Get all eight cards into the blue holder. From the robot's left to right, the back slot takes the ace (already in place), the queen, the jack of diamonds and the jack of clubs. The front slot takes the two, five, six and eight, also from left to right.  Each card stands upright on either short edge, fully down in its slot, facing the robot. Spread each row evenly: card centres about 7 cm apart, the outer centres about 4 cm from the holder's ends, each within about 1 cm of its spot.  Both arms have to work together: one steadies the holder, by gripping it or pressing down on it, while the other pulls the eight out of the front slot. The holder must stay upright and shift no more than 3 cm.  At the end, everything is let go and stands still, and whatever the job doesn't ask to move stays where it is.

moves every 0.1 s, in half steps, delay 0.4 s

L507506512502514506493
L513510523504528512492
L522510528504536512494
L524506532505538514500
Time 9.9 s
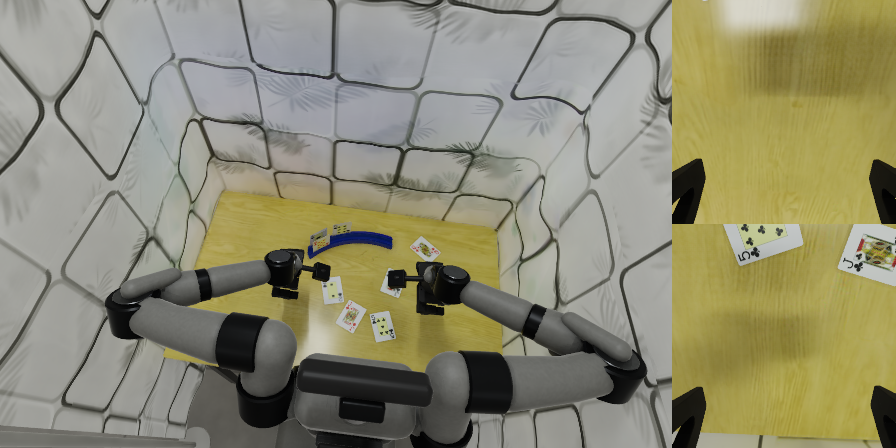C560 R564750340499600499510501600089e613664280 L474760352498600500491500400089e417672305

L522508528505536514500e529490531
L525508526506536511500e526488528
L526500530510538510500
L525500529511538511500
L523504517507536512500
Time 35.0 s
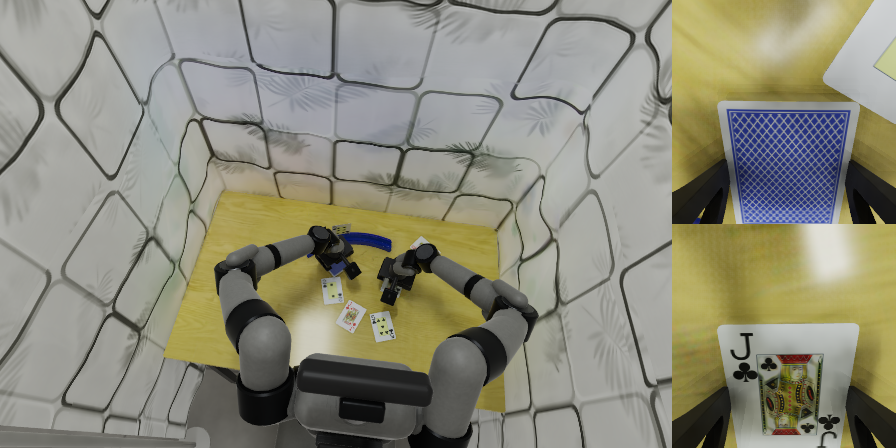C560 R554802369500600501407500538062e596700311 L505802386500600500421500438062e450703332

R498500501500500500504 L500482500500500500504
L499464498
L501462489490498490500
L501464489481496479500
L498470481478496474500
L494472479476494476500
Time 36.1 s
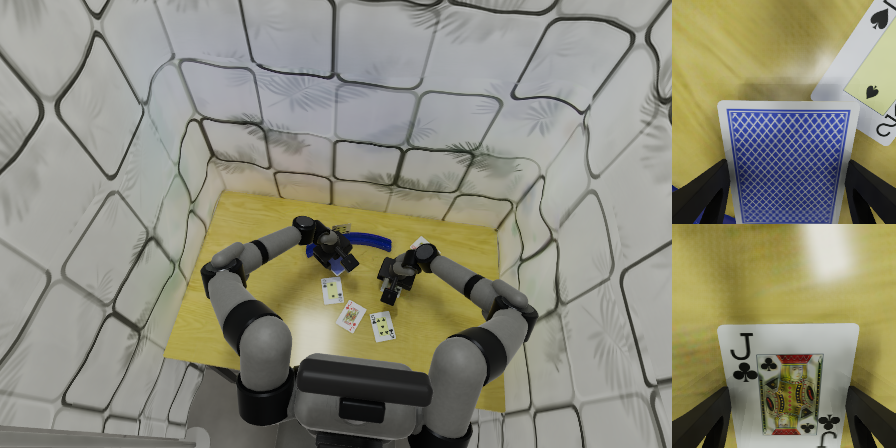C560 R554802369500600501407500538062e597700311 L508792381524596482425507434062e443700330

R518482507499560496500 L488456469474492477500
R520498497496570495500 L489450466474492477500
R513504487496568498500 L484446467474492477500
R509502488496566498500 L480444468476490476500
R510500490496568498500 L477440467477488477500
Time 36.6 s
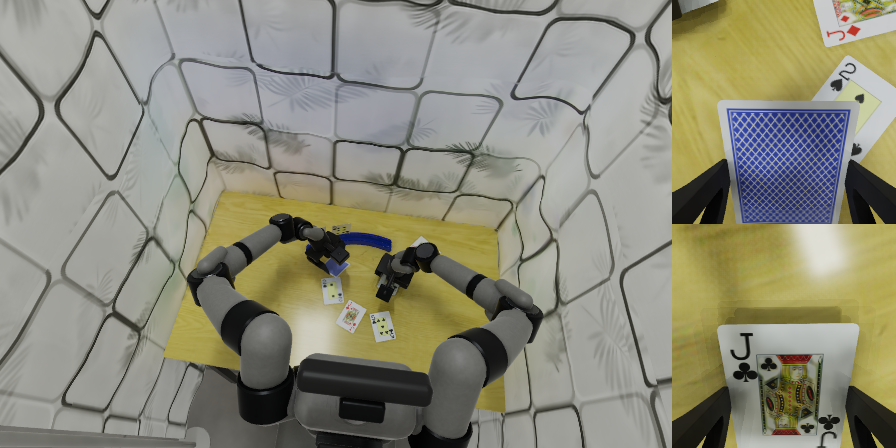C560 R552797371499600503418497557062e598699310 L506783374547582466432508427062e436700327

R493500475497540500500 L475438464476490478500
R477500460496510501500 L473436462476490478500
R485498471 L482460473486494488500
R501506489 L479462473487494490500
R510510497 L481444466482492483500
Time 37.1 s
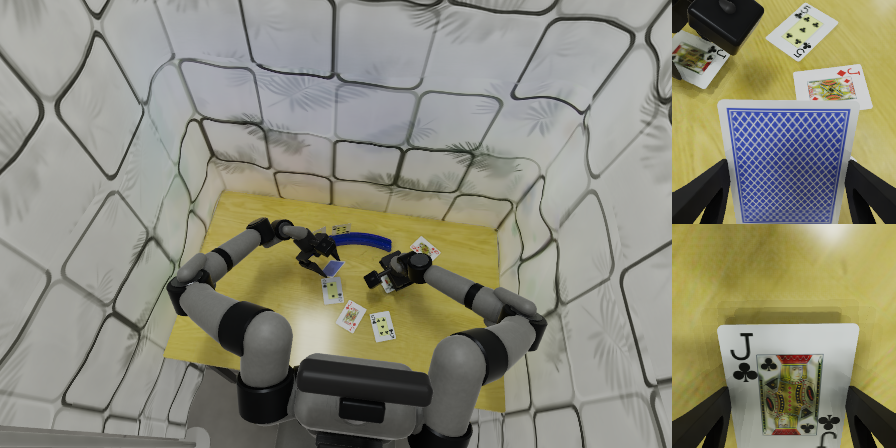C560 R551797368500600502460498592062e600701307 L502766366569558456444504417062e427696320

R509510498 L479452473486494485500
R506510498 L474456472486492488500
R502510499 L477444464483490485500
R501510502 L476446466486492485500
R502504503 L471446472487490487500
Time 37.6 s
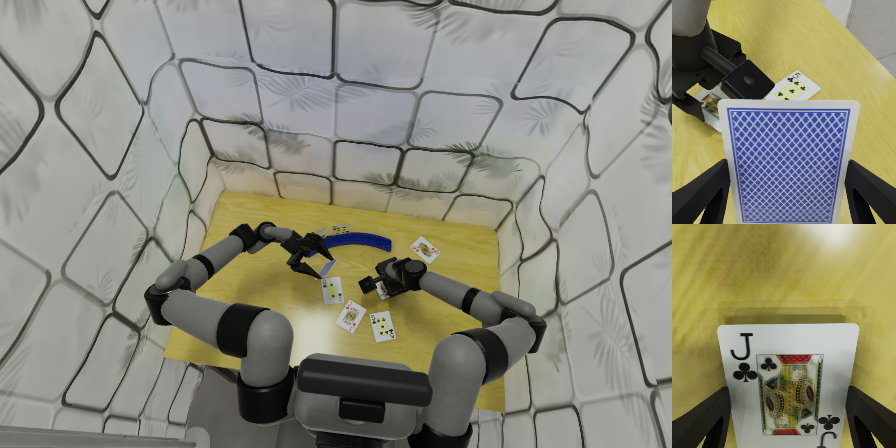C560 R550799365500600500460500592062e600703306 L498756361578544457451501413062e421691314

R501500502 L473438468486490485500
L471440466487490487500
R501496502502498499517 L483464481492496493500
R501498502502498499517 L494484492
R502496503500498500511 L504492495
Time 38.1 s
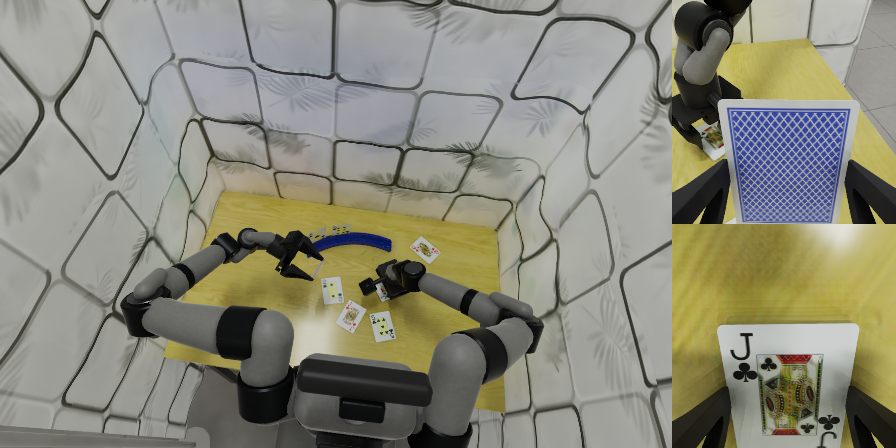C560 R550801364500600499461501592062e600704306 L493743354588527461461494408062e415684307

R502496503 L504492495
L504492495
L505492496
R504480502500500503500 L503494498
R505462504499500506500 L503496498
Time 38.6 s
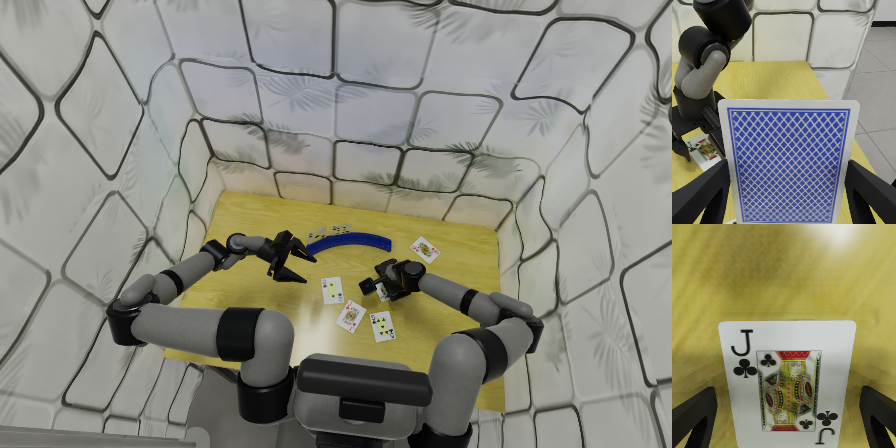C560 R550801365500600500460500592077e600703306 L490740352590523463464492407062e413680303

R519452511495498516500
R530452520492498529500
R542458518489500531500
R546470510486502531500
R534476504482500532500
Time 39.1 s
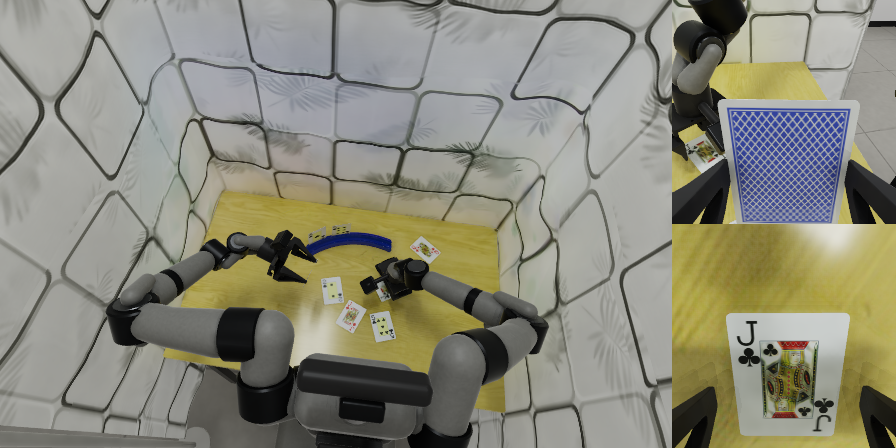C560 R549796365493600498458498591077e602701305 L490739351590523462463492407062e413679303

R529482498480498533500
R526486498480500533500
R523488497479500532500
R515494496479500532500
R509498495479500532500
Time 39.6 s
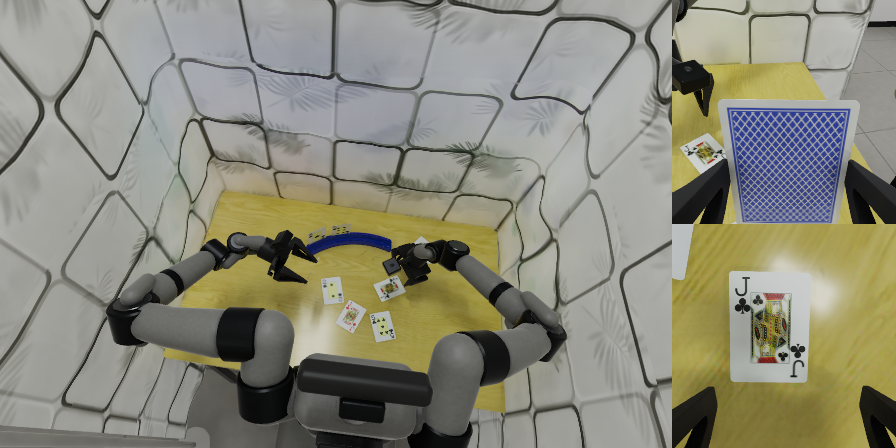C560 R558785371463592488458495591077e606699302 L490739351590523462463492407062e413679303

R498510491485500519500
R490518490493500508500
R485516491
R491514495
R494512495
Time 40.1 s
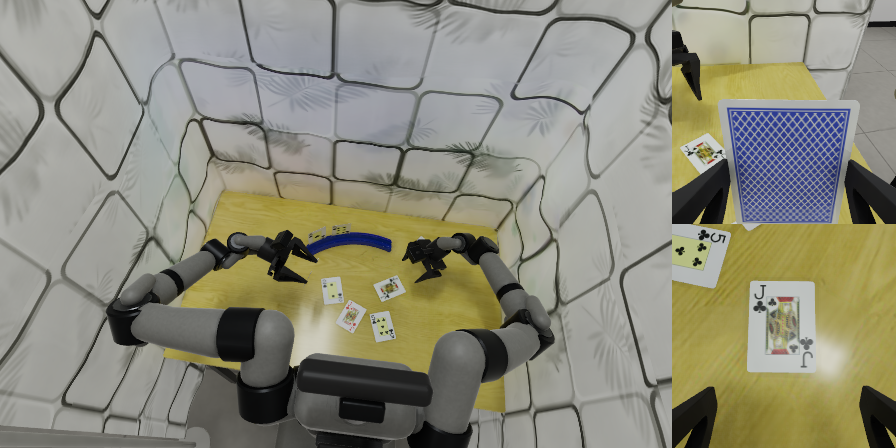C560 R564783372442578476461500592077e604704304 L490739351590523462463492407062e413679303

R495514494
R496514495
R496512495e493498508
R498508497e495494506
hold
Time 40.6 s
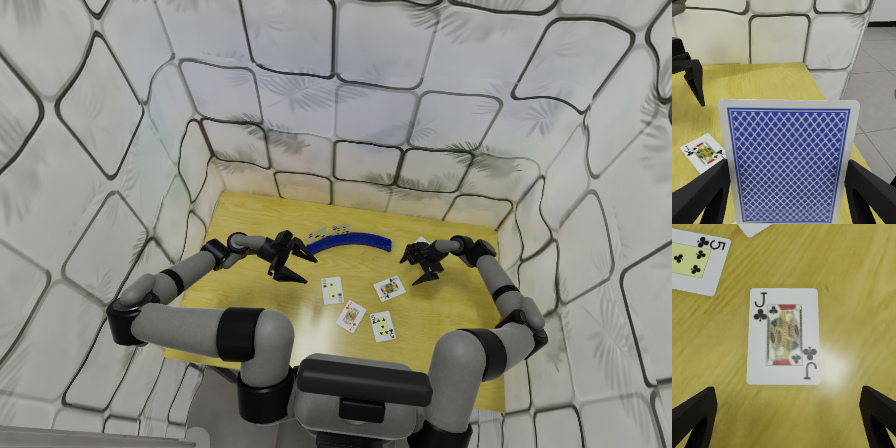C560 R562786370442577474460500591077e602707305 L490739351590523462463492407062e413679303

R496494508
R496494505
R496496505
R500498503
hold
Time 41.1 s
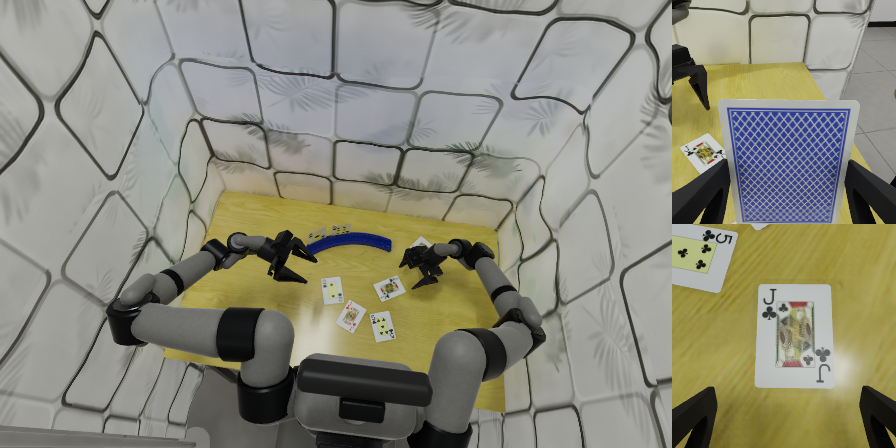C560 R562788369442577473459502591077e601707306 L490739351590523462463492407062e413679303

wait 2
R492522499
R484542495500502500500
R480550490
R482546483
R486536488
R491526495499502498500
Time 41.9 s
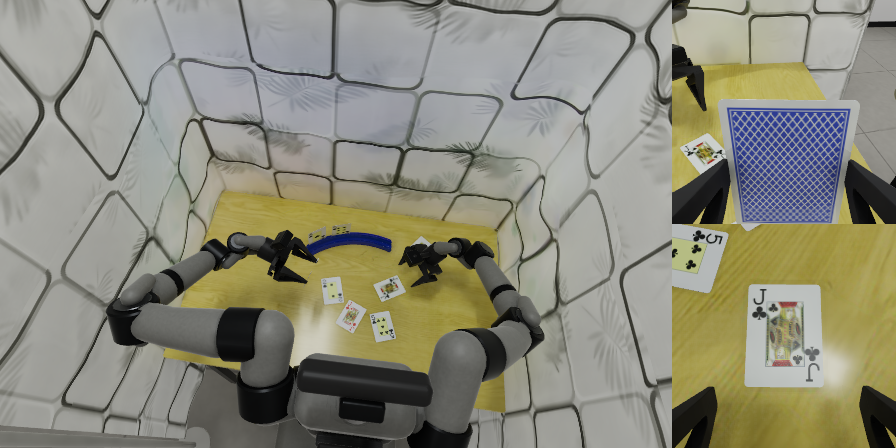C560 R560789371441577476461499592077e600708306 L490739351590523462463492407062e413679303

R494520495
R494520492
R495522491
R497520492
R498518494
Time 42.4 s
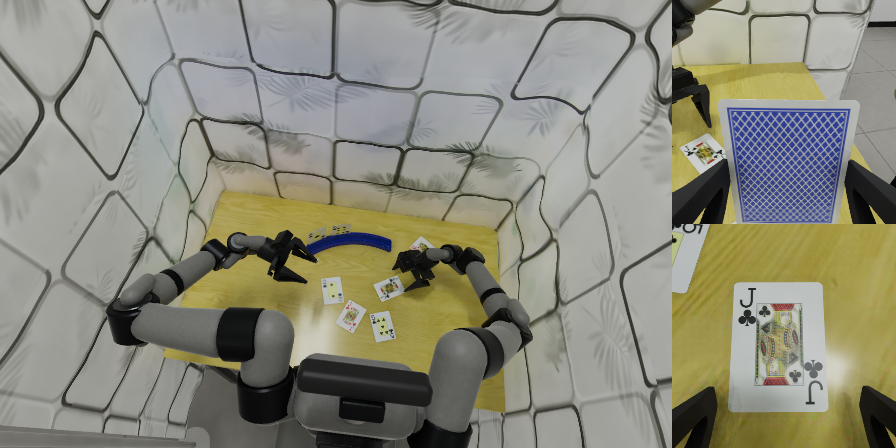C560 R557797369441577475461499592077e597712307 L490739351590523462463492408062e413679303

R498516494
R495516491
R497516492
R499512493
R499508493
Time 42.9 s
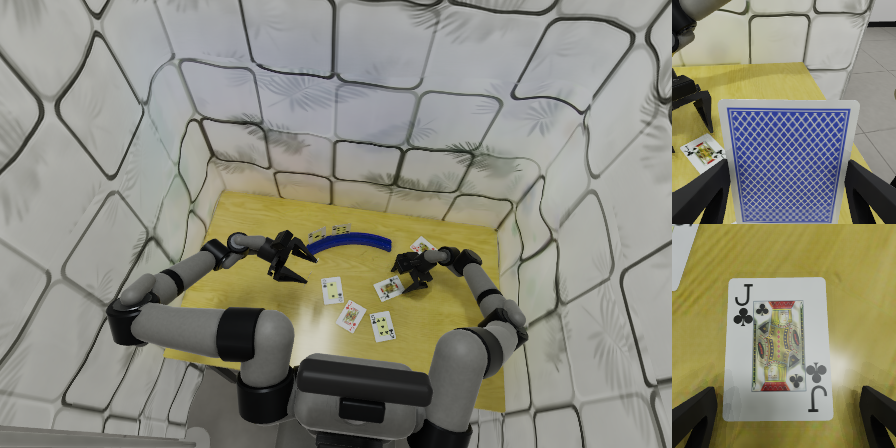C560 R556800369441577475461500592077e596714308 L490739351590523462463492408062e413679303

R499506493500498500495
R499506493500498500495
R499506493499500498495
R499504496499500498495
R502504499500502500495
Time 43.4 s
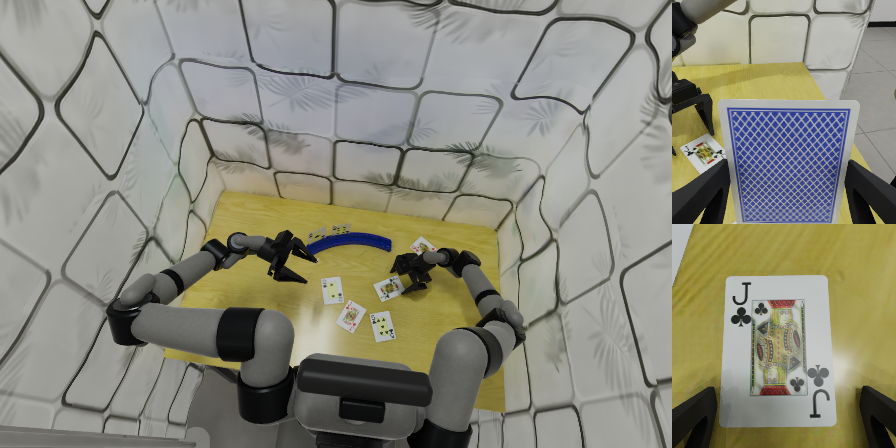C560 R556801369441577475461500592076e595715308 L490739351590523462463492408062e413679303

R502504496497500500495
R500504497497500500495
R501504494500500500495
R499502496500500500495
R502502499500500500495
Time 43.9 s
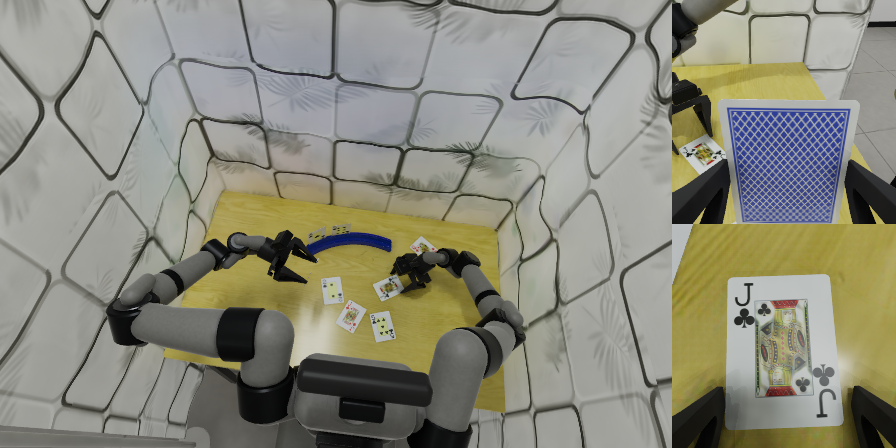C560 R556801369441577475461500592066e595715308 L490739351590523462463492408062e413679303

R500502500500500500495
R499502498500500500495
R500502497499500498495
R500502500500500500507
hold
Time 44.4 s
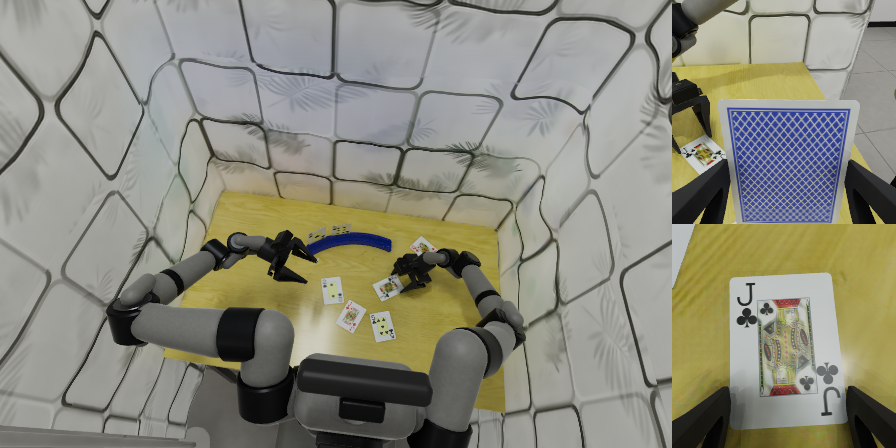C560 R556801369441577475461500592062e595715308 L490739351590523462463492408062e413679303

hold
R500504497
R500504497
R500504497
R500504497
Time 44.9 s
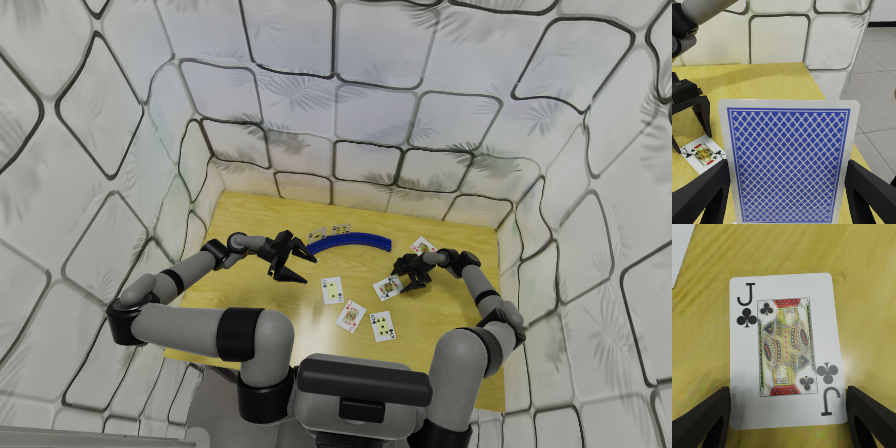C560 R556801369441577475461500592062e595715308 L490739351590523462463492408062e413679303

hold
hold
hold
R500502497
hold
hold
R500502500500500500514
hold
R500502497499500498496
R502502496499500498495
R499502498500500500495
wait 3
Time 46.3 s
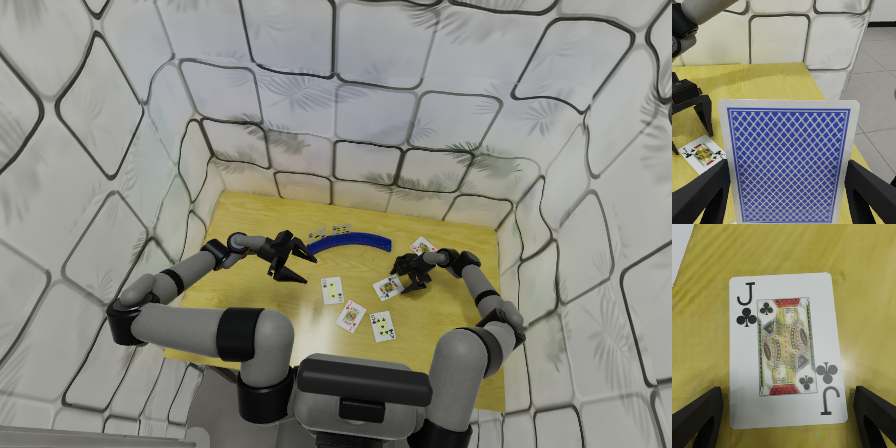C560 R556801368441577475461500592066e595715308 L490739351590523462463492408062e413679303

R500502503497500500500
R500500503496500498500
hold
hold
R500502500499502498495
R500502500499502498495
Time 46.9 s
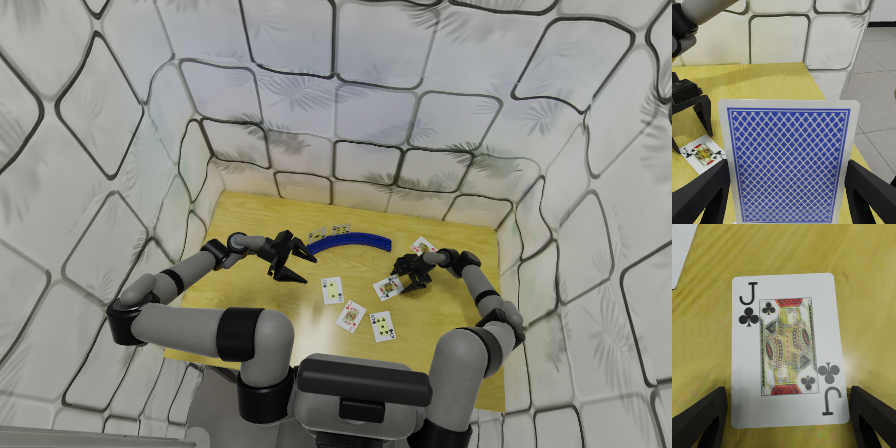C560 R556801369441577474461500592064e595715308 L490739351590523462463492408062e413679303

R502502499499500498495
R500502497499500498495
R500502497499500498495
R500502497499500498507
hold
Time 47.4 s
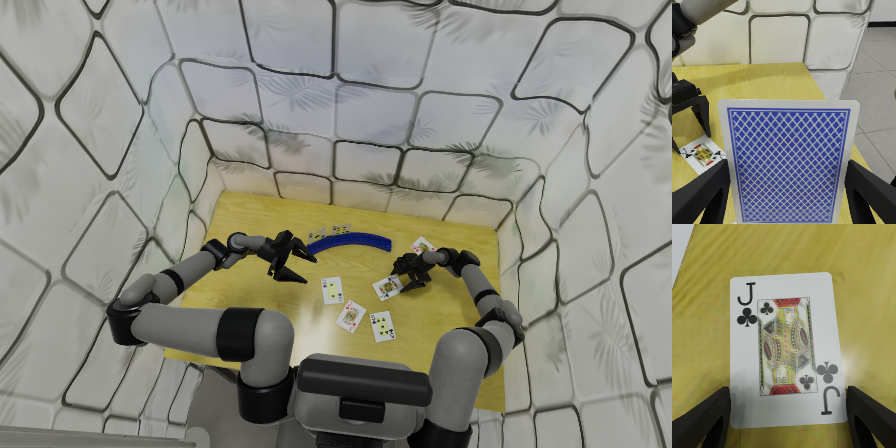C560 R556801369441577474461501592062e595715308 L490739351590523462463492408062e413679303

hold
hold
hold
R499482498498500501504
R498462501
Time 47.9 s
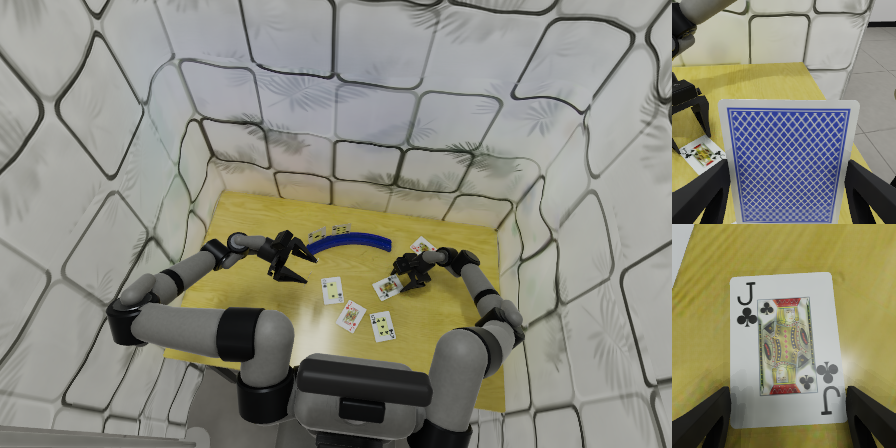C560 R556801369442577474461502592062e597713307 L490739351590523462463492408062e413679303

R494446502513492490500
R488430514525488480500
R484426522531484478500
R490436520530484477500
R491448515530486477500
R487452513528484478500
R486454518528484478500
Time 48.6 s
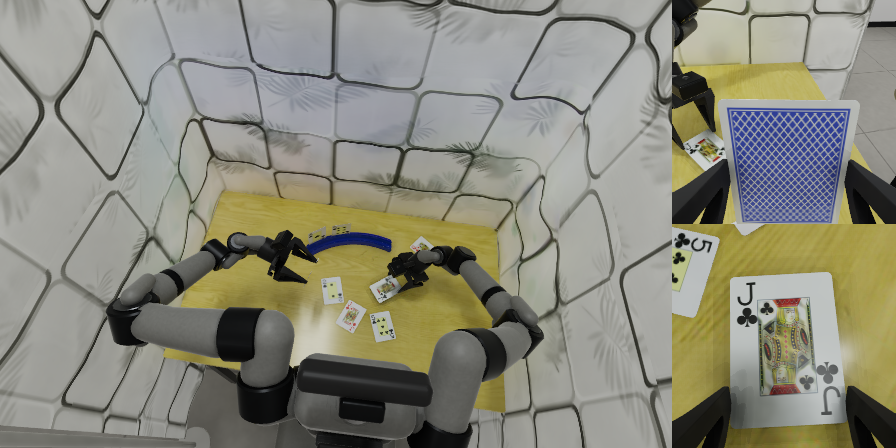C560 R552791367452585478454497589062e602705305 L490739351590523462463492408062e413679303

R486454521530484477500
R485460519528482478500
R483462518528482478500
R485466519528484478500
R483466518527482479500
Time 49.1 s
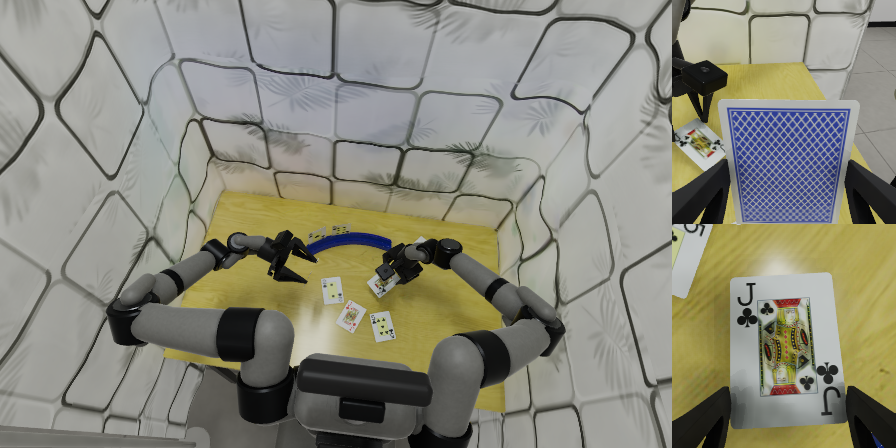C560 R548782369474596495441488580062e605694304 L490739351590523462463492408062e413679303

R484470522527482479500
R480470520528482481500
R476472518528480481500
R478476520527480479500
R479476522527482479500
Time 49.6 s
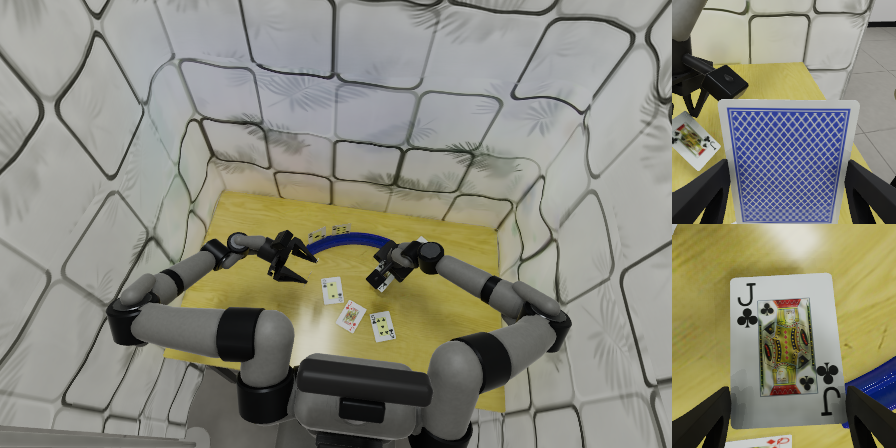C560 R546777373496598517426486565062e604688305 L490739351590523462463492408062e413679303

R478476520527482479500
R481480517526482478500
R483482518526482478500
R482482519526482478500
R482482519526482478500
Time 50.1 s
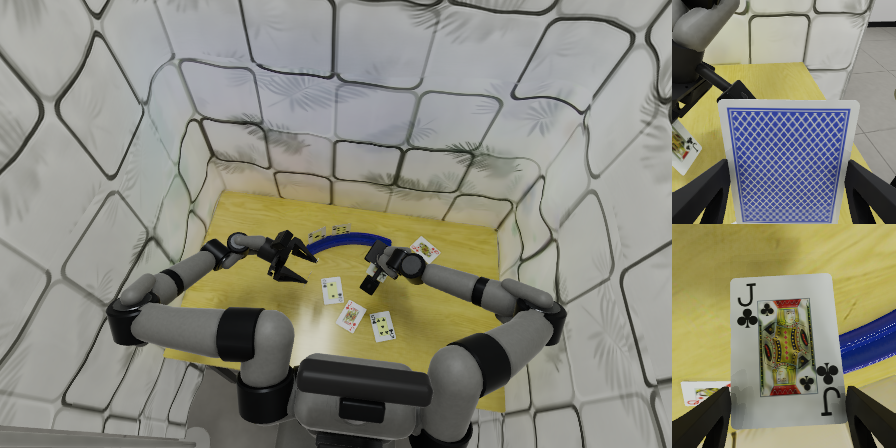C560 R542773377510591541414487549062e601686308 L490739351590523462463492408062e413679303

R483484521526482478500
R487486520526484478500
R489488521526484478500
R486488521526482478500
R494490525516490485500
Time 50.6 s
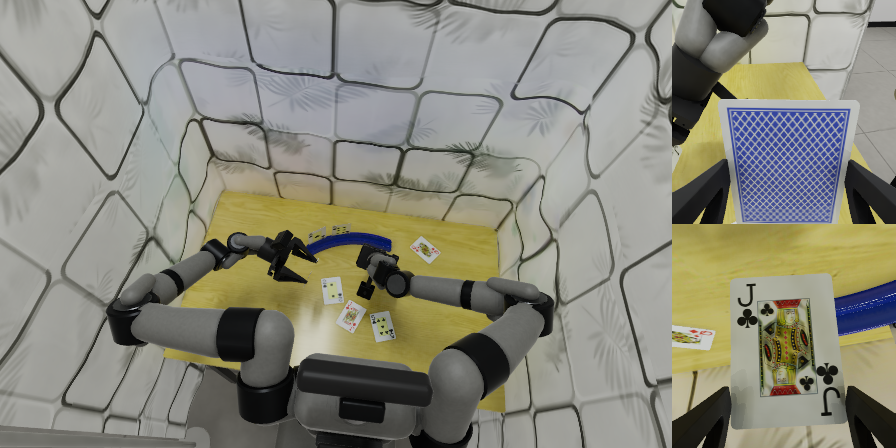C560 R537771380517576563405495531062e597686311 L490739351590523462463492408062e413679303

R501492524505498494500
R505490526
R502492522
R501494517
R497494512
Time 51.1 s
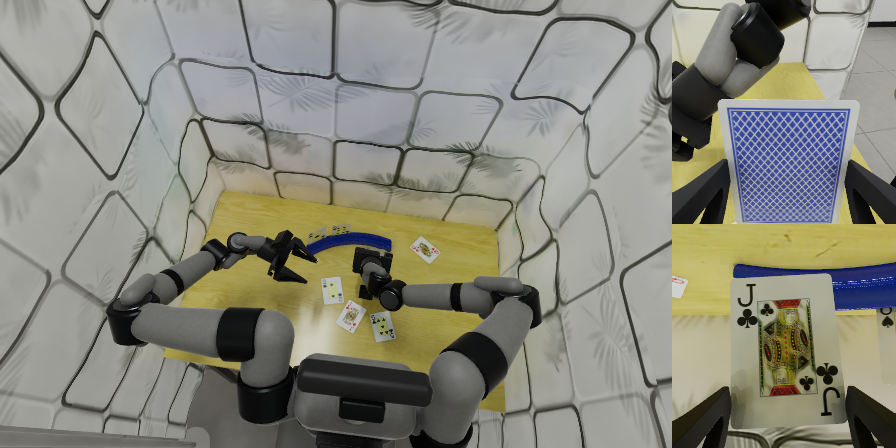C560 R536771384519564574403503522062e593687314 L490739351590523462463492408062e413679303

R498500507
R495504504
R495506504
R494506502
R496502501
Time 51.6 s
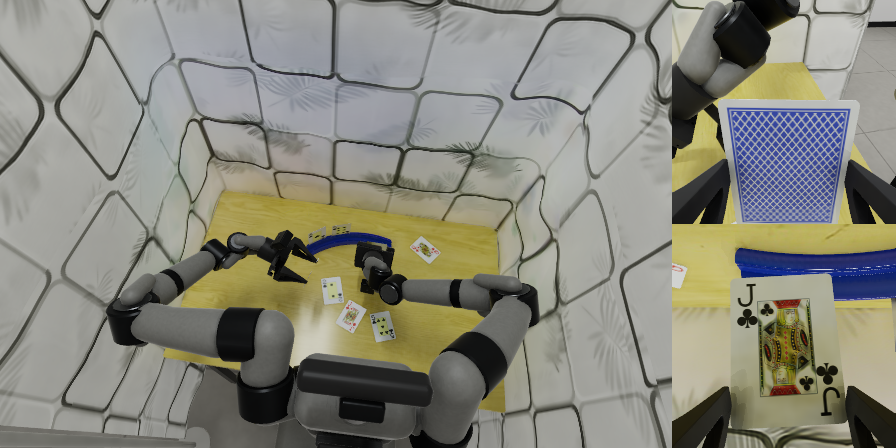C560 R537771387521563574403504523062e593688314 L490739351590523462463492408062e413679303

R497496502
R497496502
R497496502
R497496502
R497496502
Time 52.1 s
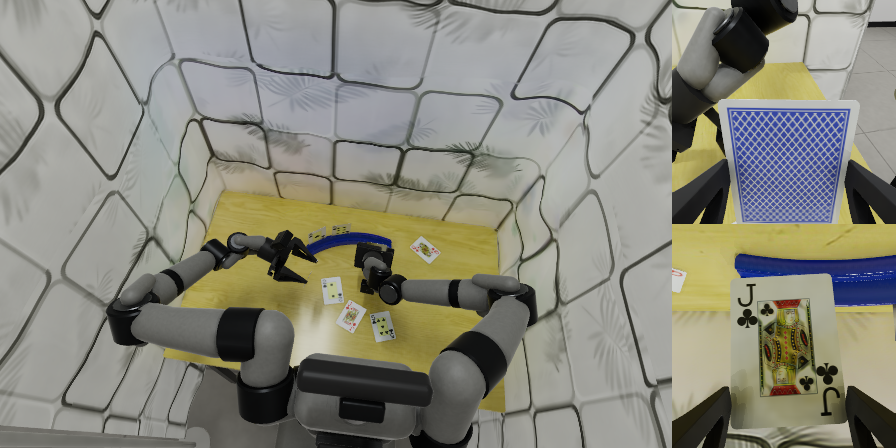C560 R537772387521564574403504523062e592688315 L490739351590523462463492408062e413679303

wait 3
R504500522501502502500
R510500545500504503500
R514500557498506501500
R510506553498506501500
R508508549
R507508545498504501500
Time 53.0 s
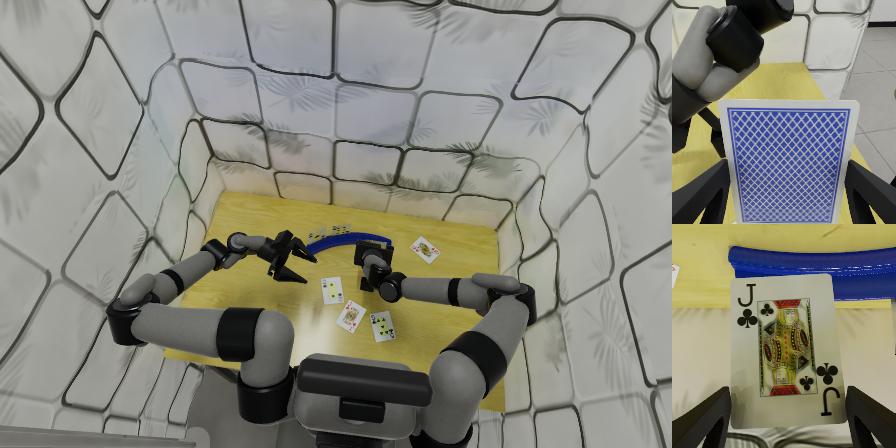C560 R538771393521563575403503524062e591689315 L490739351590523462463492408062e413679303

R505506529
R498506514
R501508507
R501512504
R501518502
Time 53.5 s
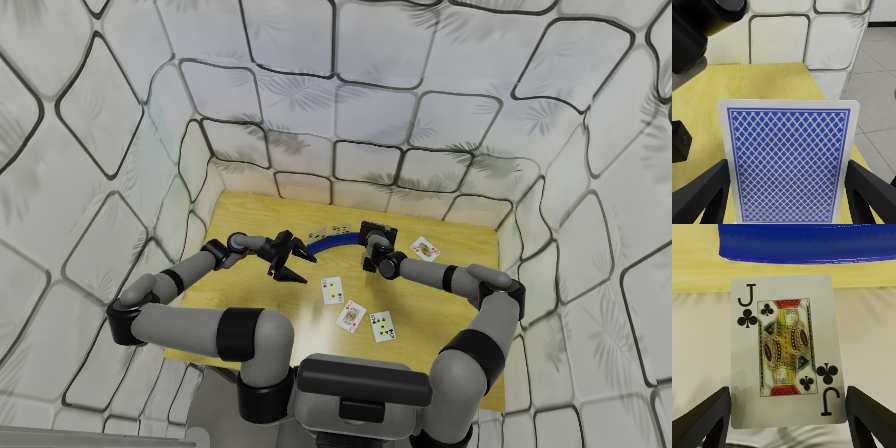C560 R542771406524563574404503528062e588691318 L490739351590523462463492408062e413679303

R498522497
R498520497
R500512503
R501510504
R502510503501500504500
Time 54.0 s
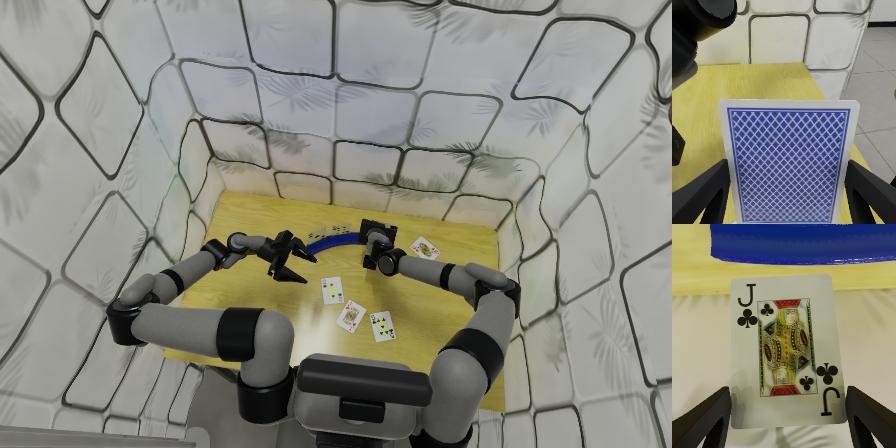C560 R541774406523564573404503528062e587692319 L490739351590523462463492408062e413679303

R503508500502500506500
R509508498503502508500
R512508499505502509500
R514508499502502509500
R513508500502502509500
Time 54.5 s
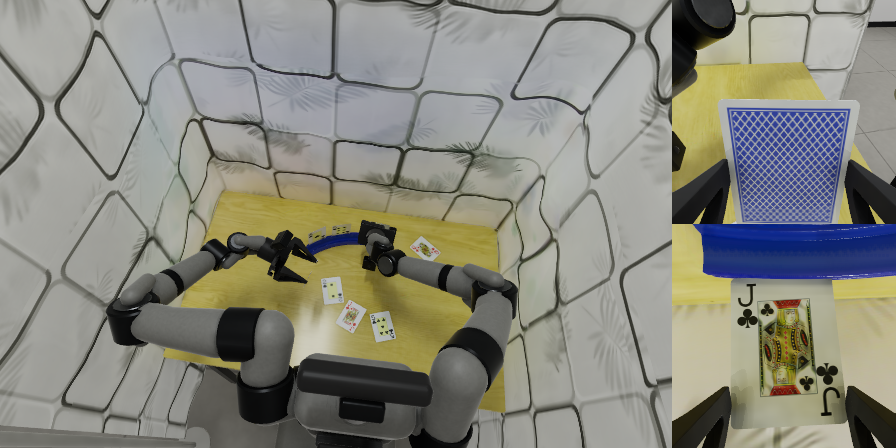C560 R541776407521565573404501527062e586694319 L490739351590523462463492408062e413679303

R508504501502502506500
R507504499
R504502499
R504500499
R506500501
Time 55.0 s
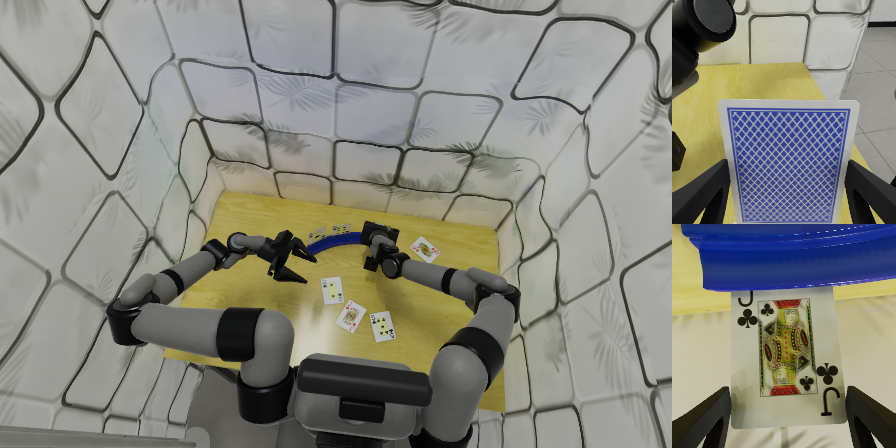C560 R543778407517564575404495527062e588696318 L490739351590523462463492408062e413679303

R504502499
R504500499
hold
hold
hold
hold
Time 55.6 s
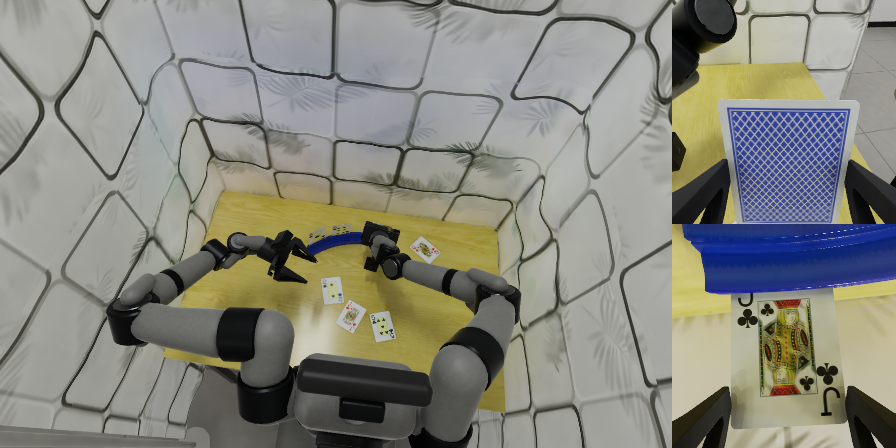C560 R543778407517564575404494527062e588696317 L490739351590523462463492408062e413679303

R500500500500500500514
R500500500500500500505
hold
hold
hold
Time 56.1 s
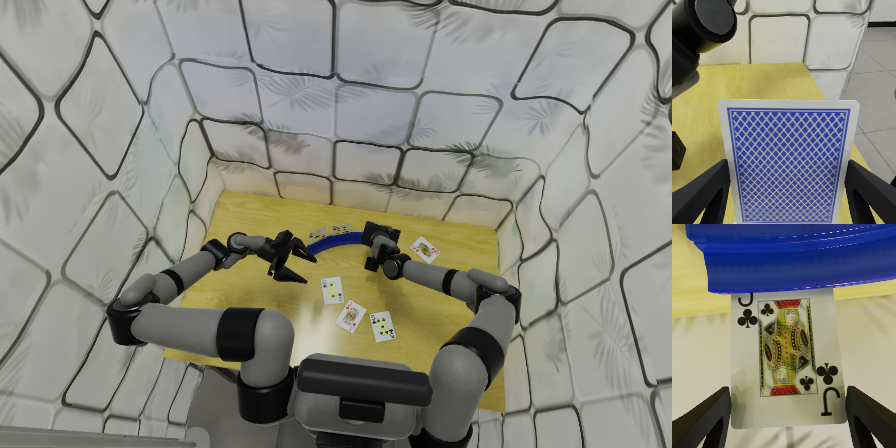C560 R543778407518564575404494527068e588696317 L490739351590523462463492408062e413679303

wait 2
R497492492
R495486484
R490470465
R492456451500500497500
R485456451504482499514
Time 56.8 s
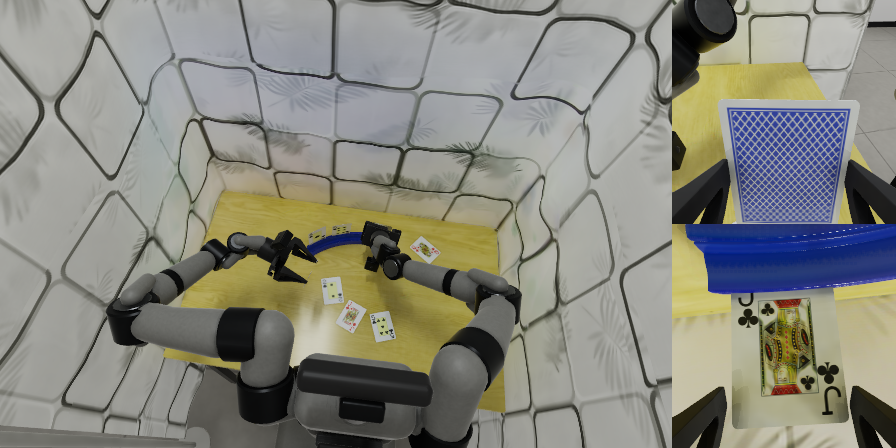C560 R542777406516564575404493527067e590694316 L490739351590523462463492408062e413679303

R483462458509468498514
R481468456509462498508
R477468457507462499500
R469466456507460499500
R470466455507460499500
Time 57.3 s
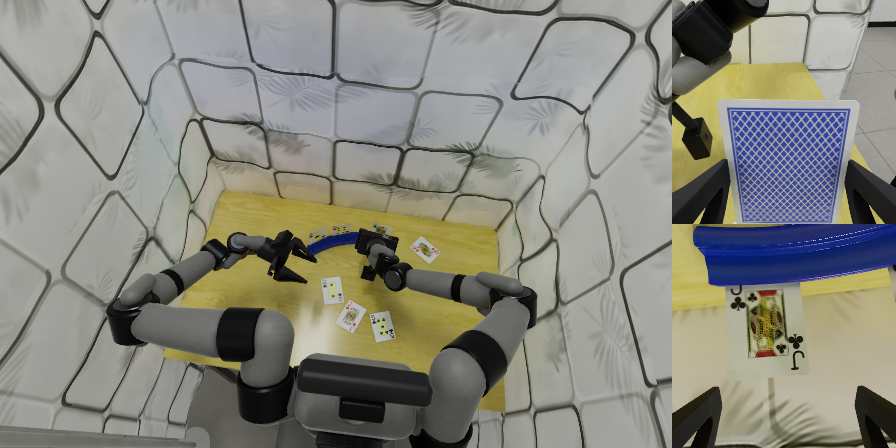C560 R537769395506562578401491515079e594688313 L490739351590523462463492408062e413679303

R470468452504460499500
R472466454504462499500
R469464453507460499500
R468466452507460499500
R469466450504460499500
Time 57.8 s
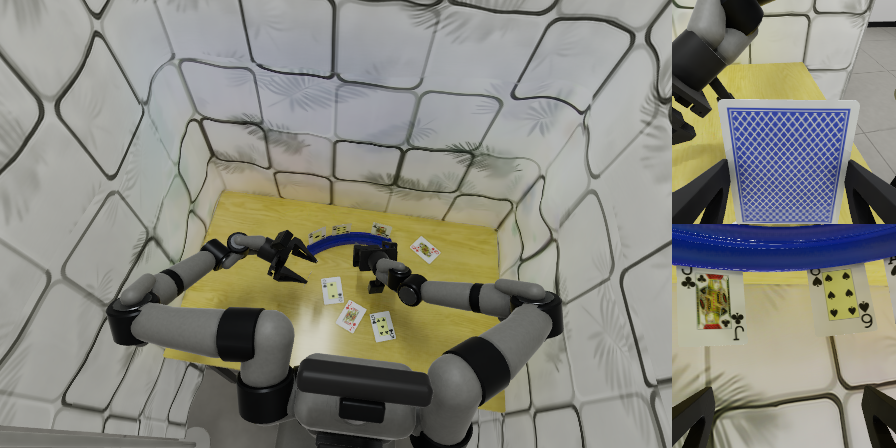C560 R529761383478558579403490480079e600679307 L490739351590523462463492408062e413679303

R466464450504460499500
R468462452506460501500
R467464447506460501500
R468464449504462499500
R465462449504460499500
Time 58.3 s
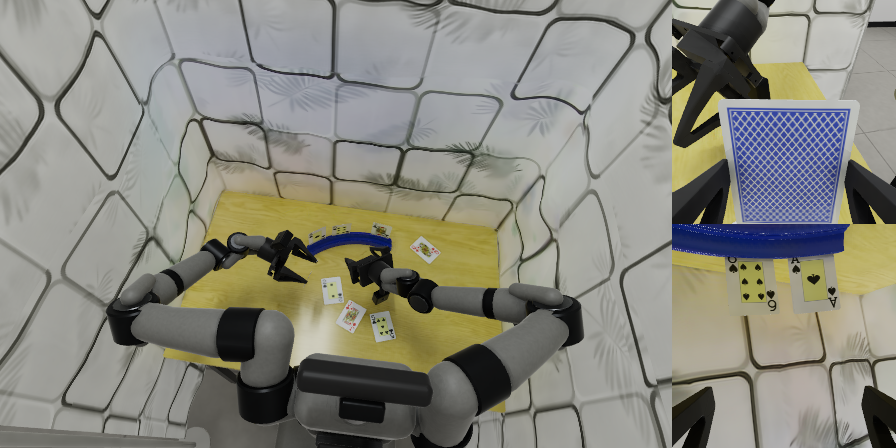C560 R519752370450553569416491446079e602671302 L490739351590523462463492408062e413679303

R462460448506460501500
R464462447503460500500
R464464444503460500500e486468498
R464460447506460501500
R470472470504476502500
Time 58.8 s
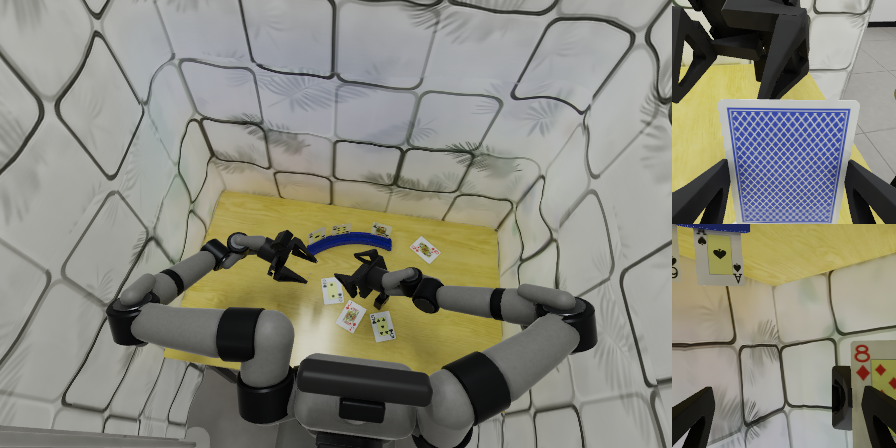C560 R510742357427548549441492420079e602664299 L490739351590523462463492408062e413679303

R481488495503492500500
R486496505
R488498507
R489498506
R489500506
